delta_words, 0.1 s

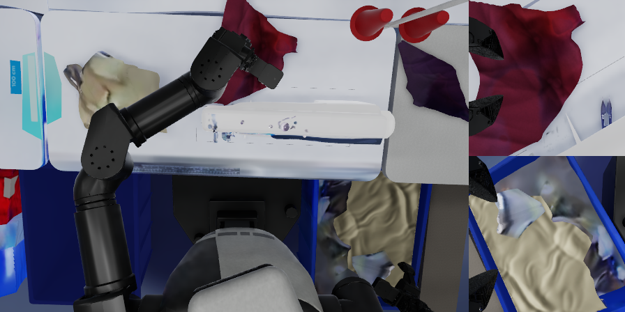R 561 1244 -688, 9 100 -4, 47 0 88, 92. L 3 1081 60, 5 100 -3, -55 0 -83, 51. Camera 1176, 0 98 -20, 100 0 0

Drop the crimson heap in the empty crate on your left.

R right 0 L down 24 near 1 tipaway 1 tipleft 1 open 1
